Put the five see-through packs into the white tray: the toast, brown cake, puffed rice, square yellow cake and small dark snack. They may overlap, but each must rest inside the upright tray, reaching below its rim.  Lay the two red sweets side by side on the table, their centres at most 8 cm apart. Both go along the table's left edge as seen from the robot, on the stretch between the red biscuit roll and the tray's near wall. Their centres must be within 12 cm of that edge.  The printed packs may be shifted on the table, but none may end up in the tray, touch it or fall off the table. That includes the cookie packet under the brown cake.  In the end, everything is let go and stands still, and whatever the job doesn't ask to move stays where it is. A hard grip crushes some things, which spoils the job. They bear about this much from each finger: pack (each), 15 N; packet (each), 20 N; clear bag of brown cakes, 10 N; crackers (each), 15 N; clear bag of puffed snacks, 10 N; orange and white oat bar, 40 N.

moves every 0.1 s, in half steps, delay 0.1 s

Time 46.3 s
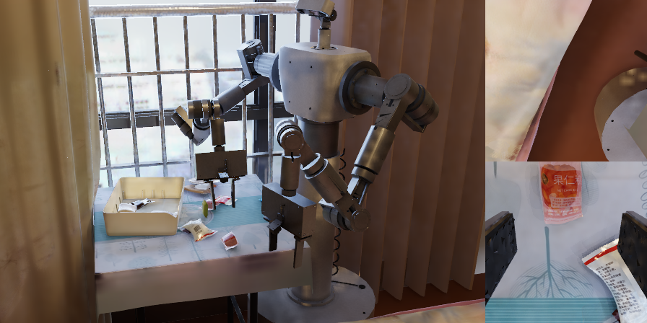C520 R485691657508594467403500476055e456656746 L527687571498600500443499582094e575667589

hold
R496504511504504499500e497500502
R484512545515514496500e484496509
R471520585528526494500e472492519
R460522616538536491500e464490525
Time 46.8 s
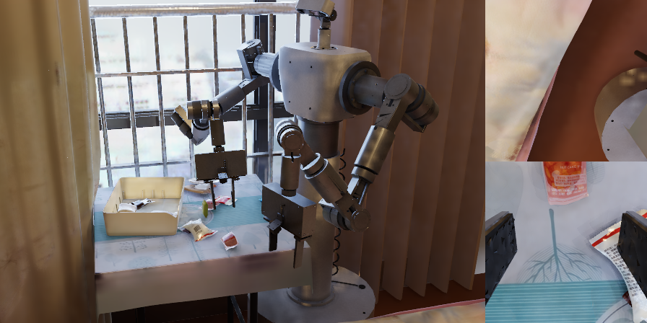C520 R484693663509596474401505484055e455656747 L527687571498600500443499582094e575667589

R452516638547544492500e459488532
R449508647549546495500e457486533
R450496646547544499500e458486534
R455486630541538504500e463486531
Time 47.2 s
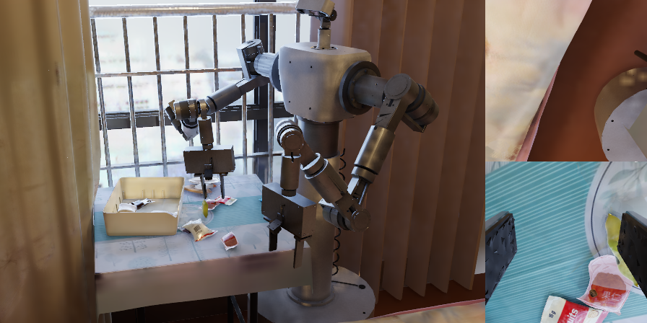C520 R474696693510599505402509520055e446653753 L527687571498600500443499582094e575667589

R465484599532528506500e473488523
R476488561521518504500e484492515
R491496522507506502500e494496505
hold
